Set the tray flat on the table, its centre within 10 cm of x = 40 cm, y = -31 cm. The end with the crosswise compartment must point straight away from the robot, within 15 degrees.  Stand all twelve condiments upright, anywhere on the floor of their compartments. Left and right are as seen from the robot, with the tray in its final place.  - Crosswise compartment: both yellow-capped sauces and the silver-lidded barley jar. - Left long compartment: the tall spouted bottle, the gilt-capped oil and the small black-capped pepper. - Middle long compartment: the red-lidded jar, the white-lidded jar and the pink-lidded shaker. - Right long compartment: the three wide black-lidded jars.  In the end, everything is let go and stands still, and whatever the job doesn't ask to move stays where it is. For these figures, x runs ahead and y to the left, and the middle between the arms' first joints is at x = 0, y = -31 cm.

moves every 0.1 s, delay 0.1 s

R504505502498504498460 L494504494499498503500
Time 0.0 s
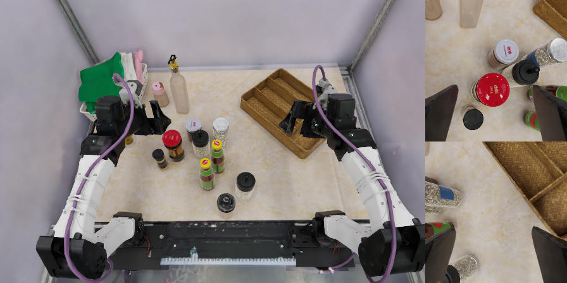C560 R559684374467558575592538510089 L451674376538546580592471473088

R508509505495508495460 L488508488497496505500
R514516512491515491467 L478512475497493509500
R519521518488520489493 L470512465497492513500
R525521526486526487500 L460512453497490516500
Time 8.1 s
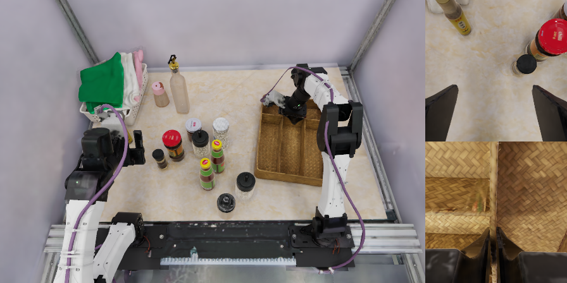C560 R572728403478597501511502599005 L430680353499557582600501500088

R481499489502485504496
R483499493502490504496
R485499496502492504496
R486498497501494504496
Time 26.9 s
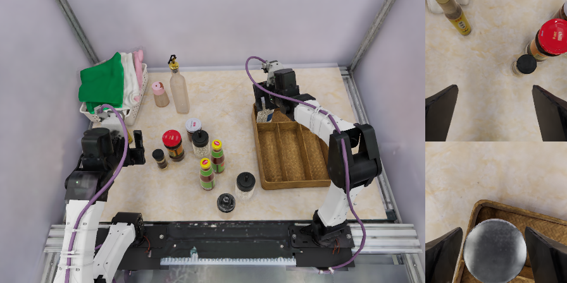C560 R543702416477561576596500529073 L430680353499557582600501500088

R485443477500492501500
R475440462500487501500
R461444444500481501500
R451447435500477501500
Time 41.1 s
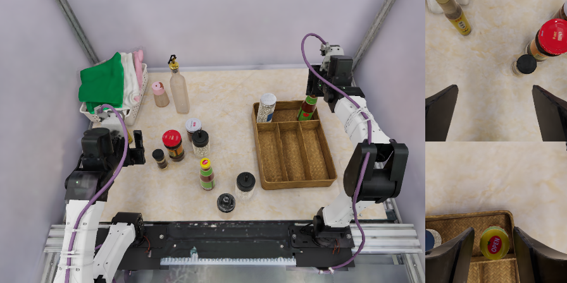C560 R586688417504556583600499496045 L430680353499557582600501500088

R498488494494500500500
R497475495496500500500
R487476484495499500500
R478480473492498500500
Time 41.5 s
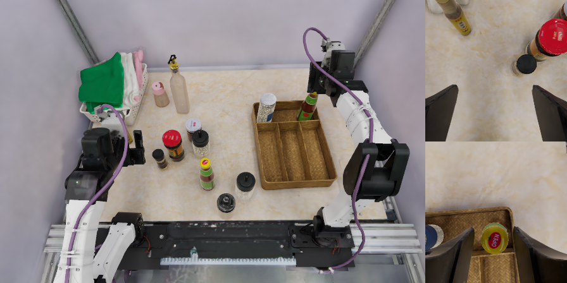C560 R586681417504558582600499496045 L430680353499557582600501500088

R462499458489496499500
R452508448489495499500
R450521449493497500500
R453538452494499500500
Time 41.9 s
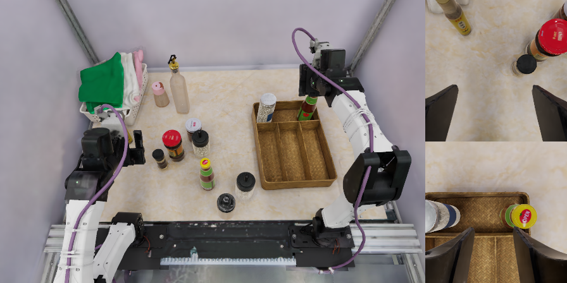C560 R569683403496566575600498507045 L430680353499557582600501500088

R459555460494501500500
R463562468496503500500
R473558481499505501500
R482550490503506501500
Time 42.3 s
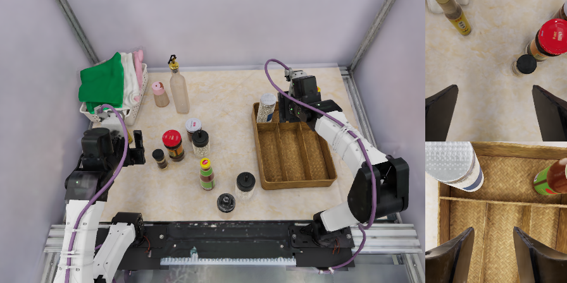C560 R558703390494574567599498511045 L430680353499557582600501500088

R492535500505506502500
R496530504505505502500
R498518506504504501500
R499512505503503501500
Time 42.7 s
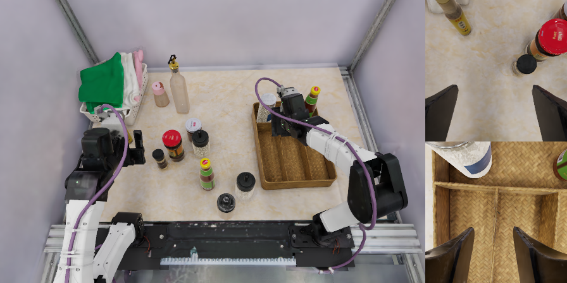C560 R556713389495573568600499509045 L430680353499557582600501500088

R499506504502503500500
R500504502502503500500
R501506500
R501506499
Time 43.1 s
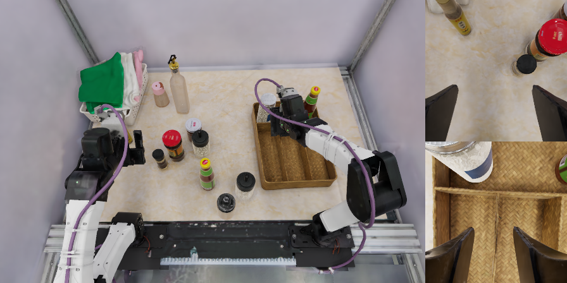C560 R555712390495571570600500508045 L430680353499557582600501500088

R501506499
R500504499
R500503500
R501502499
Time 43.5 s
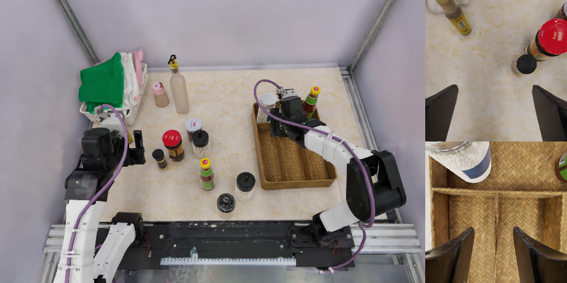C560 R555714390496571570600499506045 L430680353499557582600501500088

hold
hold
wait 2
R499506502501499501500
R499513505
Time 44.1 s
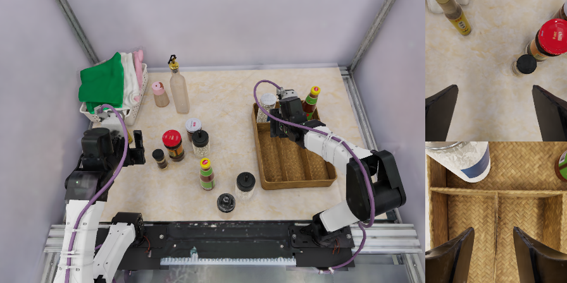C560 R555714389497571570600499506045 L430680353499557582600501500088

R499524505
R500530505
R501529502
R501523501501499500500
